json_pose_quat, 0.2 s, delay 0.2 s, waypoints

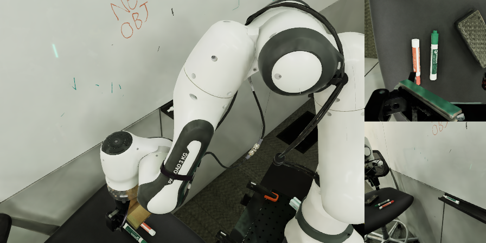R 440 261 44, 2 1 -100, 9 100 1, 84. Camera 52 539 894, 42 -58 -70, -81 -59 0
{"arm": {"position": [0.440, 0.261, 0.044], "rotation": [0.011, 0.047, 0.999, 0.003], "gripper": 0.084}}

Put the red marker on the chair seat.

{"arm": {"position": [0.425, 0.251, 0.052], "rotation": [-0.004, 0.032, 0.999, -0.001]}}
